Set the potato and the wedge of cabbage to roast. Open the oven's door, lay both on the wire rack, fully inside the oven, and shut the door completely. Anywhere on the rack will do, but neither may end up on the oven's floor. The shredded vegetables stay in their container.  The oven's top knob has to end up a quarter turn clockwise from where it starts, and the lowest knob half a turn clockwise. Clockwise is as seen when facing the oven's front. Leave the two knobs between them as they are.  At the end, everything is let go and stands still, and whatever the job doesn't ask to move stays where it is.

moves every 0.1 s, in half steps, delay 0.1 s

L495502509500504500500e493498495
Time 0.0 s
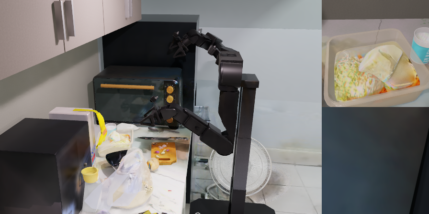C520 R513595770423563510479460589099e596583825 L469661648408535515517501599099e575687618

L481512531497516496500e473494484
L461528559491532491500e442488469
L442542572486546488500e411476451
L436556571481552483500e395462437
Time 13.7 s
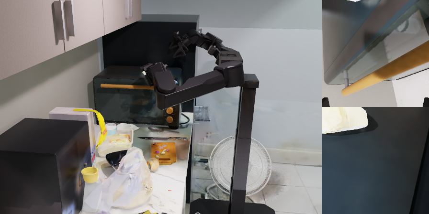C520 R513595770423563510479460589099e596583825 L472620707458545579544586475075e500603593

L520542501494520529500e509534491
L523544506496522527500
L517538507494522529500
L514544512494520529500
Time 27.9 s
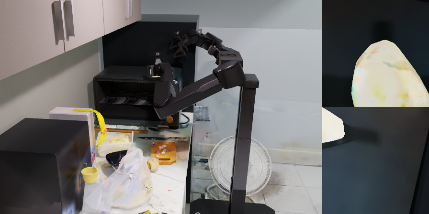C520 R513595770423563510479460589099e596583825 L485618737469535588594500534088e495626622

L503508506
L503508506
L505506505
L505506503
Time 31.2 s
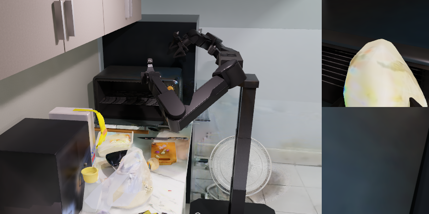C520 R513595770423563510479460589099e596583825 L475618700482523596598501518050e511627584

L458544488503498495490
L464540504504498497490
L470542517507504503490
L463556522508506499490
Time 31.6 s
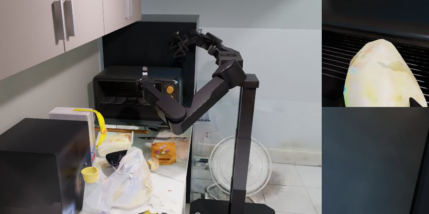C520 R513595770423563510479460589099e596583825 L469628699484520597599501516050e512631585

L467550511
L465546510504498497490
L468544513507502503490
L463554520506504499490
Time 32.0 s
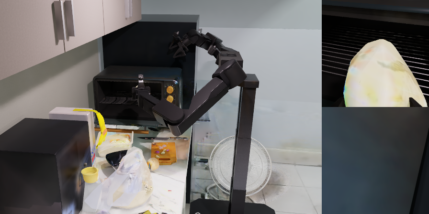C520 R513595770423563510479460589099e596583825 L463639702487517598599501513050e511635591

L468546515
L469538509502500498490
L477524508504502501490
L475524510e494514527
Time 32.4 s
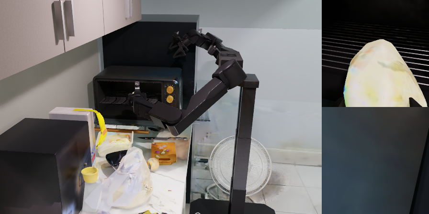C520 R513595770423563510479460589099e596583825 L459649705489515598599500511049e509638597

L481518509504500499490e495512523
L483506507508500501490
L484504502
L485502504
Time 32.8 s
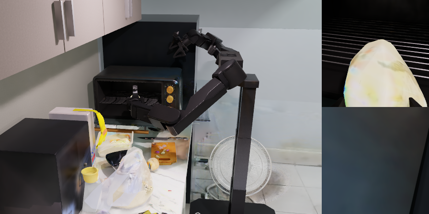C520 R513595770423563510479460589099e596583825 L456654706490514599600500510049e508640601

L489500506
L491500507
L491502507504502501490
L491498505
